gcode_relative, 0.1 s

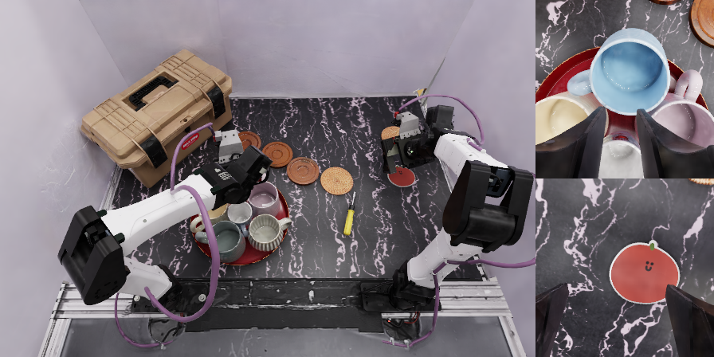R 384 -369 75, 50 15 -85, 29 -96 0, 90. L 291 134 150, 73 20 -65, 26 -97 0, 28. Camera -126 22 852, 51 2 -86, 0 -100 -3

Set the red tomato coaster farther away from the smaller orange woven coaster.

T1 G91 G1 X0.7 Y-5.5 Z-2.2 A0.1 B-1.6 C-3.7 S91.3
T2 G91 G1 X0.0 Y0.0 Z0.0 A0.0 B0.0 C0.0 S27.2
